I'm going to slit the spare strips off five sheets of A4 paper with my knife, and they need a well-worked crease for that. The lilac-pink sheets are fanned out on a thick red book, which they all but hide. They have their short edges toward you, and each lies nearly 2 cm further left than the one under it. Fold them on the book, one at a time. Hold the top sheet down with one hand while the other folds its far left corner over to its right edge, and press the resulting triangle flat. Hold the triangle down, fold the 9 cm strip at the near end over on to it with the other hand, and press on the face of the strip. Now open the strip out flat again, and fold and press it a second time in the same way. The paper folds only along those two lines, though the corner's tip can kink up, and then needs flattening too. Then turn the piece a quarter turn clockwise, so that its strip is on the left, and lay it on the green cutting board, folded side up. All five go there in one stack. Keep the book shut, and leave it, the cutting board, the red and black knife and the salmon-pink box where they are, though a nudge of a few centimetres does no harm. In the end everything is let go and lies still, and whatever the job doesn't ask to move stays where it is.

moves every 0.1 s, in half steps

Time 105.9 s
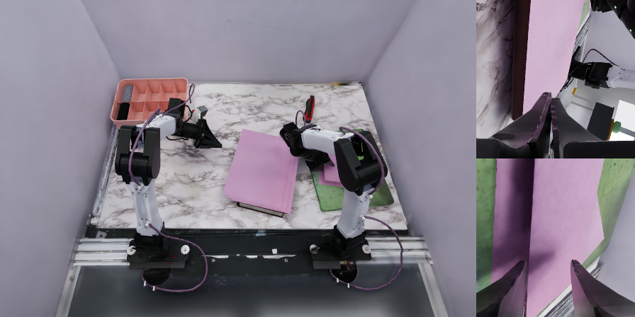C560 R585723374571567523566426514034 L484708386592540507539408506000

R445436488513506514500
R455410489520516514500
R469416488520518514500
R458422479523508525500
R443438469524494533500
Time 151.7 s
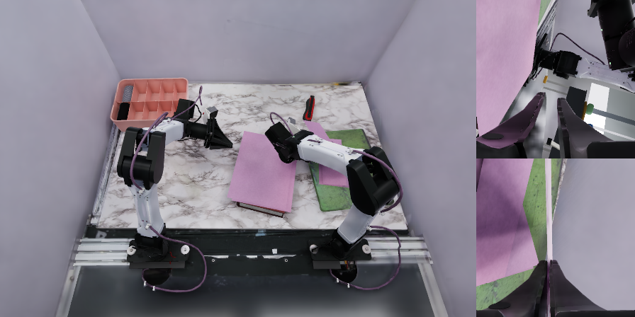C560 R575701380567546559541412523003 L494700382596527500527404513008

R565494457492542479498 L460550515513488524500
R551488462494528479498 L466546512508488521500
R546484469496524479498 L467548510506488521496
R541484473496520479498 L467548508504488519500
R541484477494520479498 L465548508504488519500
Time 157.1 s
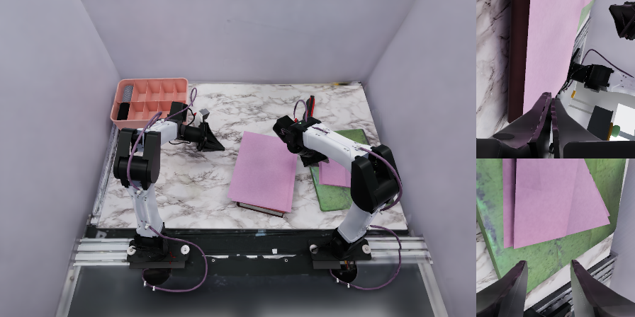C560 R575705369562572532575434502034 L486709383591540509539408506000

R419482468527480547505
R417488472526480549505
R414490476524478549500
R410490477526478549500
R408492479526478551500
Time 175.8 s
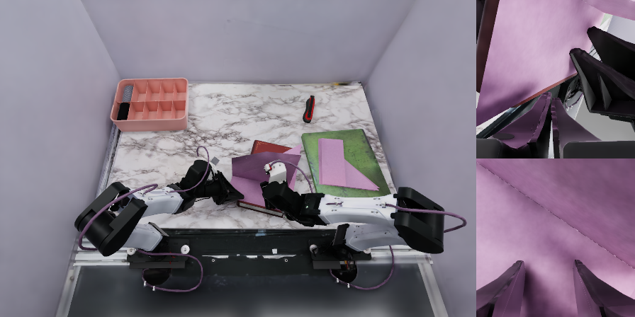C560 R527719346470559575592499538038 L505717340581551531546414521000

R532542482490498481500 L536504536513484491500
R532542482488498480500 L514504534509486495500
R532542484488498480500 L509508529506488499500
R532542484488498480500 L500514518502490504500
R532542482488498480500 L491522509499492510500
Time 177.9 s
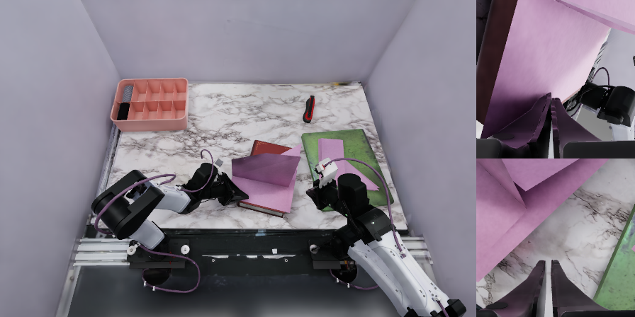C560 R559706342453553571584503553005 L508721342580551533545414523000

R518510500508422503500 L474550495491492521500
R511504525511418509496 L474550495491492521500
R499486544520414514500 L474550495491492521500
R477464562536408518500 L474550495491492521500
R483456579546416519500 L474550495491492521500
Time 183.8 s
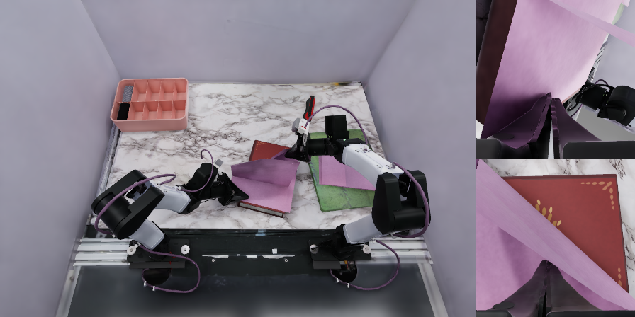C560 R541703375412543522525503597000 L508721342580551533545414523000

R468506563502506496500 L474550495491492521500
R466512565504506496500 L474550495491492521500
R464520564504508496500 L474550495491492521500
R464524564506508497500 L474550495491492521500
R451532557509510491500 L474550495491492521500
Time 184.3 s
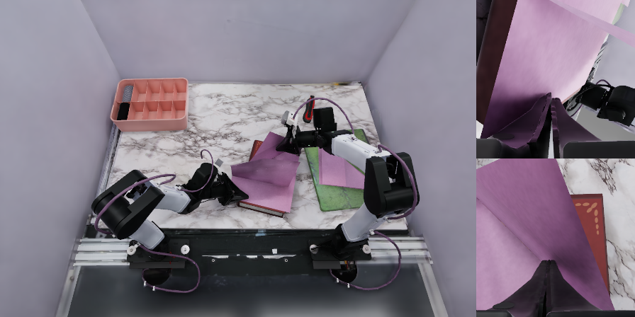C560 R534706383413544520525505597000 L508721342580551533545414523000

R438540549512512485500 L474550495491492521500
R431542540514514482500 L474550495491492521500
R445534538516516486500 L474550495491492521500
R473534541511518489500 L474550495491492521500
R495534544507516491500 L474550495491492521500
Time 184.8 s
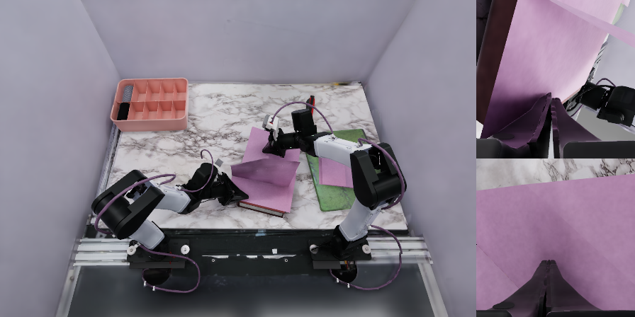C560 R522713385416551521525502597000 L508721342580551533545414523000

R504540537501514492500 L474550495491492521500
R502540530499510494500 L474550495491492521500
R503526527502510496500 L474550495491492521500
R503518523504508496500 L474550495491492521500
R508520517503508494500 L474550495491492521500
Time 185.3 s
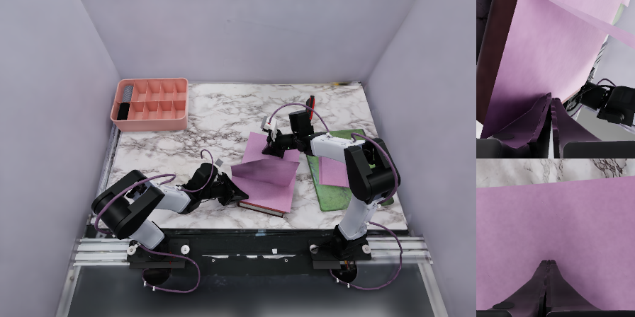C560 R522719387418554522528504596000 L508721342580551533545414523000

R511524513501510492500 L474550495491492521500
R513530512499510492500 L474550495491492521500
R513534510497510490500 L474550495491492521500
R515538506495510489500 L474550495491492521500
R515538506495510489500 L474550495491492521500
R515538506495510489500 L474550495491492521500
R515538506495510489500 L474550495491492521500
R515538506495510489500 L474550495491492521500
R515538506495510489500 L474550495491492521500
R515536506495510489500 L474550495491492521500
R515536506495508489500 L474550495491492521500
R516536504497508490500 L474550495491492521500
R514536504497508490500 L474550495491492521500
R508516503499504494500 L474550495491492521500
R502496500500500500500 L474550495491492521500
R502468500 L474550495491492521500
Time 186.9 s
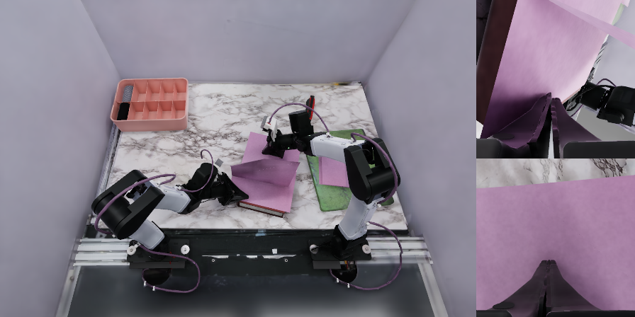C560 R522719387418554522529505596000 L508721342580551533545414523000

R504440500 L474550495491492521500
R531440490496506504500 L474550495491492521500
R558440483495510509500 L474550495491492521500
R569450478494512513500 L474550495491492521500
R582468467486514516500 L474550495491492521500
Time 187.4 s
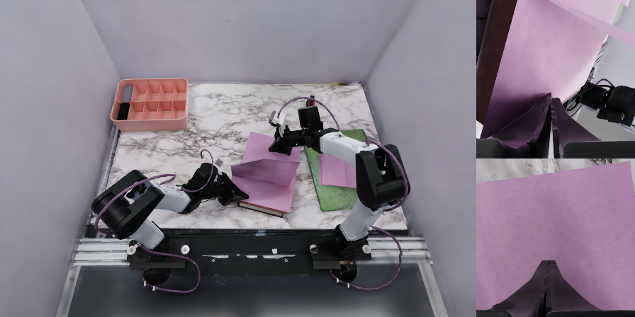C560 R529711386419553524533509594000 L508721342580551533545414523000

R582482457482512518500 L474550495491492521500
R570486454482508518500 L474550495491492521500
R570480450484508520500 L474550495491492521500
R569474448485508522500 L474550495491492521500
R561476447486506520500 L474550495491492521500
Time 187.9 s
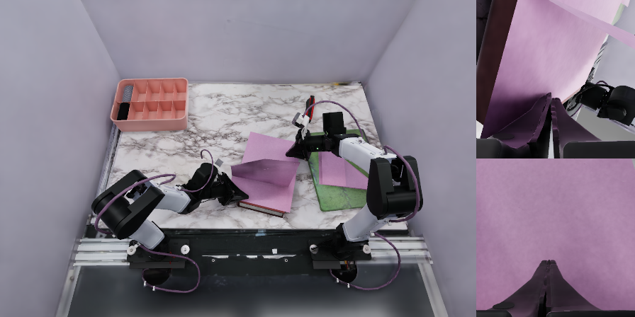C560 R543710381417550526541523588000 L508721342580551533545414523000

R558480438488506521500 L474550495491492521500
R553484428486504520500 L474550495491492521500
R543488428488502519500 L474550495491492521500
R543486424488504519500 L474550495491492521500
R540486418488504521500 L474550495491492521500
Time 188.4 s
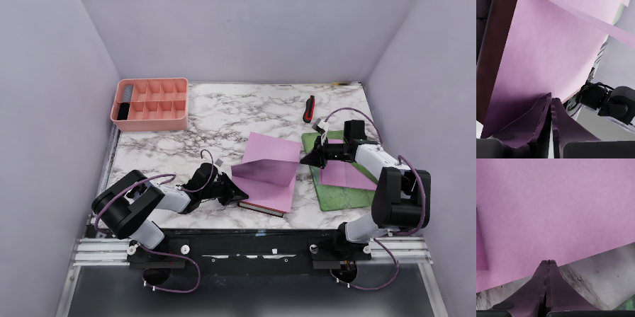C560 R556708372416546528546535581000 L508721342580551533545414523000

R531490423490504519500 L474550495491492521500
R520490416490504519500 L474550495491492521500
R505490406490504519500 L474550495491492521500
R488492396490504519500 L474550495491492521500
R476492396492504519500 L474550495491492521500
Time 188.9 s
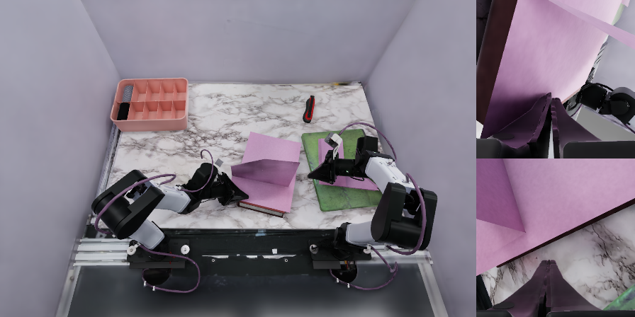C560 R561708356414542530548546575000 L508721342580551533545414523000

R467494404492504517500 L474550495491492521500
R465496407490504517500 L474550495491492521500
R461498419488506517500 L474550495491492521500
R456498428488506517500 L474550495491492521500
R451500452488504515500 L474550495491492521500
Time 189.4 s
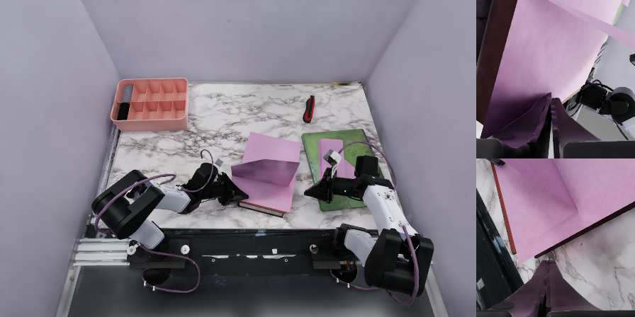C560 R555708340413539532549550571000 L508721342580551533545414523000

R448498478492502513500 L474550495491492521500
R451500502495502509500 L474550495491492521500
R456504517495506505500 L474550495491492521500
R463504524500508504500 L474550495491492521500
R470502529502510502500 L474550495491492521500
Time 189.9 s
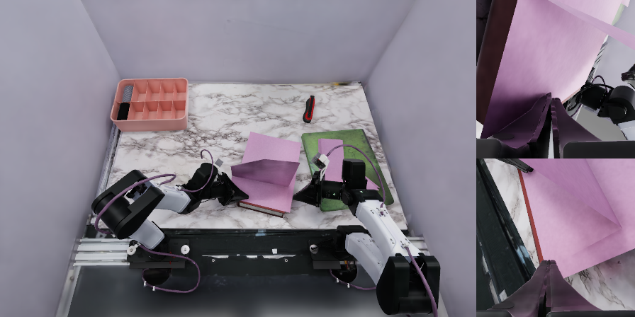C560 R546708338411536527544556570000 L508721342580551533545414523000

R472500531504510500500 L474550495491492521500
R472500531506510501500 L474550495491492521500
R472502531506508501500 L474550495491492521500
R474504535506508501500 L474550495491492521500
R483498546506508499500 L474550495491492521500
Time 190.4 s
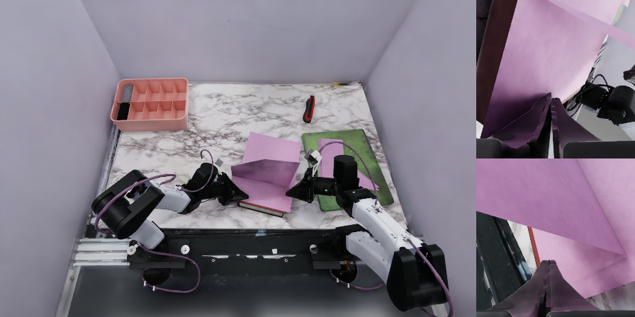C560 R540708341411536528544557569000 L508721342580551533545414523000

R490490555508508499500 L474550495491492521500
R497482564510508499500 L474550495491492521500
R500472572516506502500 L474550495491492521500
R501474575518504502500 L474550495491492521500
R504480571516504502500 L474550495491492521500
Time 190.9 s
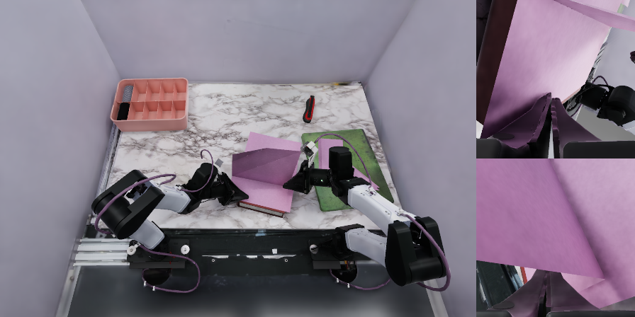C560 R539708348412538528546559566000 L508721342580551533545414523000

R504486569518502502500 L474550495491492521500
R502488567518500502500 L474550495491492521500
R502494567520498502500 L474550495491492521500
R501496564520498504500 L474550495491492521500
R497492558535494496500 L474550495491492521500
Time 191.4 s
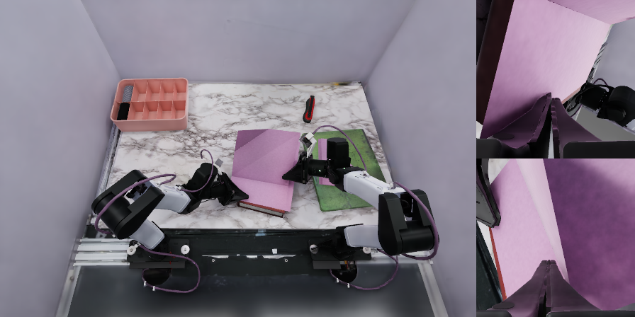C560 R539711357412539529548561563000 L508721342580551533545414523000

R496494552548492487500 L474550495491492521500
R494490548557488480500 L475550493491492521500
R496492552561490475500 L475550493491492521500
R494496550562490473500 L474550495491492521500
R494500550562490471500 L474550495491492521500
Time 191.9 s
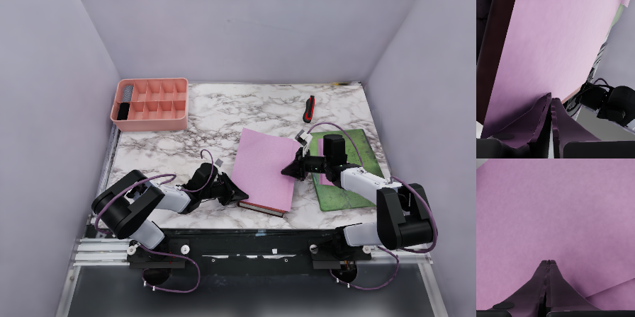C560 R539712363415541532548539578000 L508721342580551533545414523000

R496502550560492471500 L474550495491492521500
R496500552562492471500 L474550495491492521500
R499508546545494477500 L475550493491492521500
R499516540528498483500 L474550495491492521500
R502522534513500489500 L475550493491492521500
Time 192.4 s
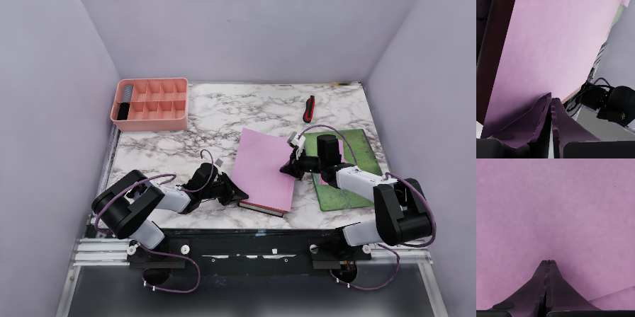C560 R538717367419547535548518586000 L508721342580551533545414523000

R500520530509500493500 L474550495491492521500
R497506526511500495500 L475550493491492521500
R502510518509500493500 L474550495491492521500
R507514513507502493500 L474550495491492521500
R509520509505504491500 L475550493491492521500
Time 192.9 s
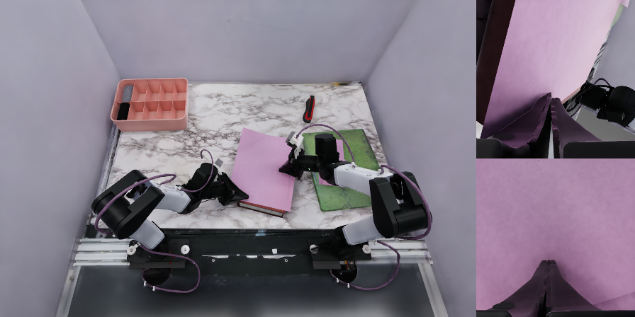C560 R538718368419548533547519586000 L508721342580551533545414523000

R511524507503504490500 L475550493491492521500
R512530503501504488500 L474550495491492521500
R514532502501504488500 L474550495491492521500
R514530502501504488500 L474550495491492521500
R512530501501504488500 L475550493491492521500
R512530501499504488500 L475550493491492521500
R512530501499504488500 L475550493491492521500
R512530501499504488500 L474550495491492521500
R512530501499504488500 L474550495491492521500
R512530501499504488500 L475550493491492521500
R512530501499504490500 L475550493491492521500
R508512501501502494500 L488522497497496512500
R502496498500500500500 L500494502500500500500
R504474500 L500472502
R504452500 L500450502
R495452487502512498514 L472450513502502500500
R488456479506524497509 L446452528504506496500
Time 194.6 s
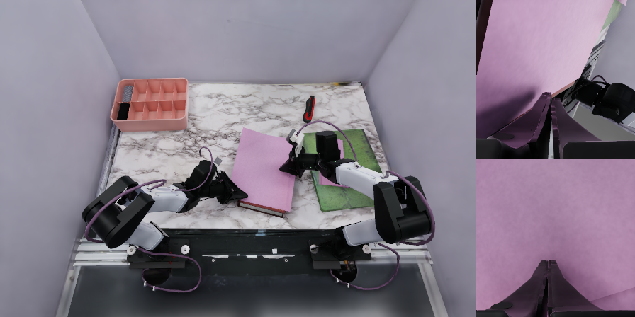C560 R537713367420549534548520585006 L505717342579552533545414525000

R483474472508530497508 L436468535506508497500
R486494464504538496505 L430476530506514497500
R491502473504544496507 L435470521511522495500
R492496483506546497506 L441462521513524491500
R491488489510550497509 L447462536517526492500
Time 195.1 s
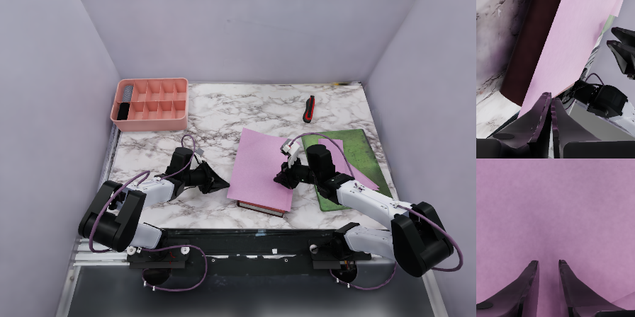C560 R532712357428553545560517578017 L490715351580551532544414527000

R491484491512552499509 L457468543517530490500
R497488494512552499506 L464478546513530491500
R500488496512552501508 L486488555511528491500
R504490498510552501508 L509492557511530491500
R503492492510552499506 L524492569513528491500
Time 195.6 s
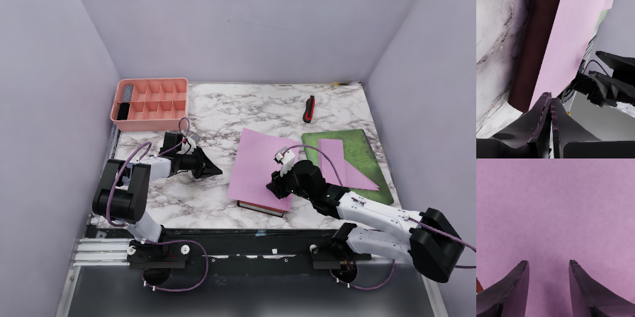C560 R528711351438552558574513567032 L484714362585547525543412521000

R508494497508544501500 L522490557513522491500
R510494497508546501508 L521488559513520491500
R510490499510548501508 L521488563511520491500
R501486490510548501506 L525490581511522491500
R502484498510542501500 L521492561509518493500
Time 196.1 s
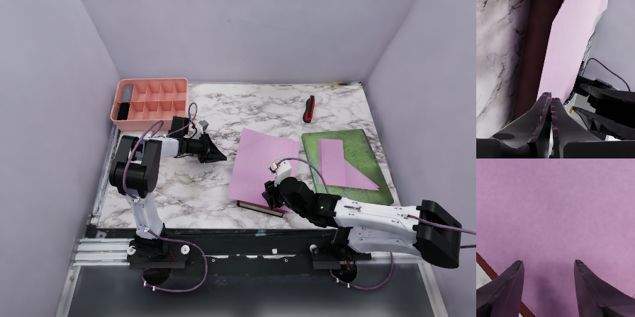C560 R525713344451554568584509554040 L488715377589543518541410513000

R506492515508536499500 L513490528507514495500
R511504525507528495500 L506488499505510495500
R509516523503520490500 L505484495505508495500
R504518519503514490500 L506484499507506495500
R500512518503512492500 L506486501506506497500
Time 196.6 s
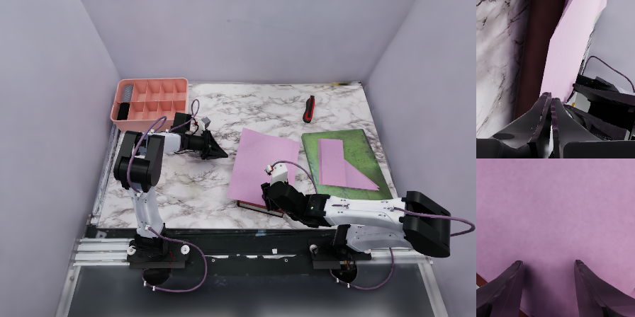C560 R526717344463559572590502544040 L489716380590542515540409512000

R498508518505510495500 L504486500506506497500
R505508513503508494500 L504486500506504497500
R514516504501506492500 L504488500504504496500
R518522498499504492500 L504492500
R523526497497504490500 L504494502
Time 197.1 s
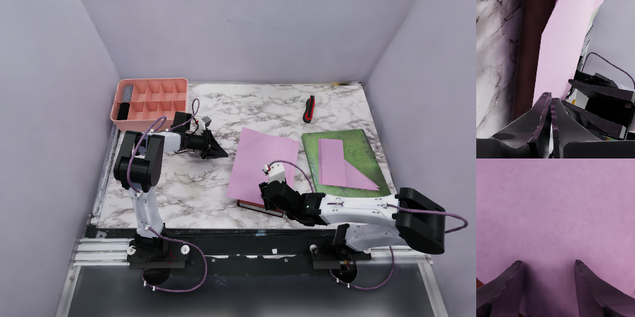C560 R526719345466560572590499543040 L490714380591540513539408509000

R527530495495504487500 L502496502
R529534491496504485500
R531538490494504483500
R536542488492502481500
R536544486492502481500
R536542488492502481500
R536542488492502481500
R536542486492502481500
R536542488492502481500
R536542488492502481500
R536542486492502481500
R536542486492502481500
R536542488492502481500
R536542488492502481500 L502528504
R536542486492502481500 L505558509
R536542488492502481500 L505566509
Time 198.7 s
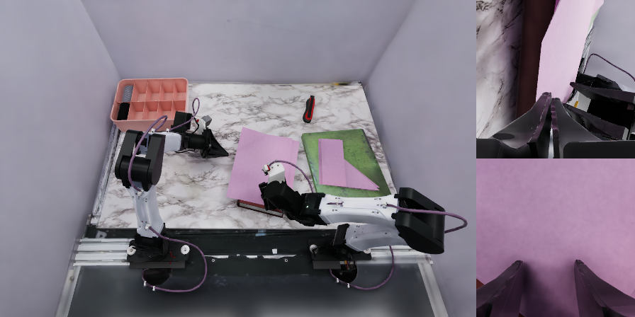C560 R526719345466560572590499543040 L490717382591539514539408507000

R536542488492502481500 L506576503
R536542486492502481500 L509570495
R536542486492502481500 L536552488
R536542488492502481500 L561544479
R536542488492502481500 L553528480496498504500
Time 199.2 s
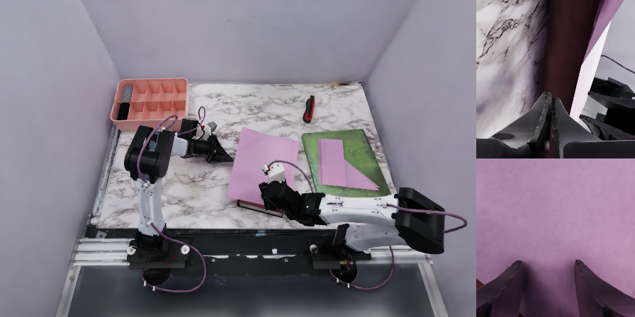C560 R526719345466560572590499543040 L494725381592538512538408505000

R536542488492502481500 L533518492496494504500
R536542486492502481500 L504514502495490505500
R536542486492502481500 L489512507493488505500
R536542488492502481500 L488504503493490505500
R536542488492502481500 L488492501493492505500
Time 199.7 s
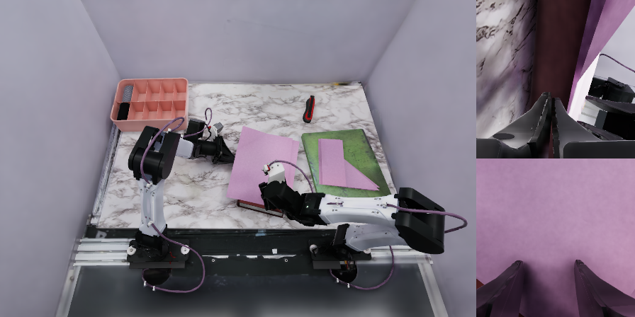C560 R526719345466560572590499543040 L500725380592538511537407504000

R536542486492502481500 L488478501493492505500
R536542486492502481500 L488464501493492505500
R536542488492502481500 L498448500496492504500
R536542486492502481500 L506440501498492504500
R536542486492502481500 L519438492498492504500
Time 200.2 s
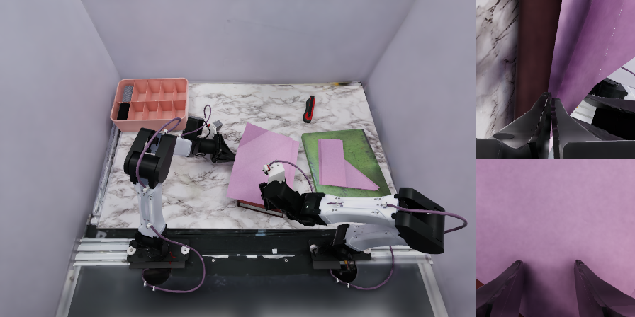C560 R526719345466560572590499543040 L499719379592538511538408506000

R536542486492502481500 L528442485497492506500
R536542486492502481500 L526458487497494506500
R536542488492502481500 L515476492495492505500
R536542486492502481500 L500494500493490505500
R536542486492502481500 L496502504493490505500
